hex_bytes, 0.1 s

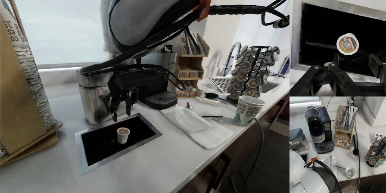R -74 240 352, -3 100 3, -72 0 -69, 54. Camera 329, 2 42 91, 100 -4 0

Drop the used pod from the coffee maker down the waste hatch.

80080080080080080053D
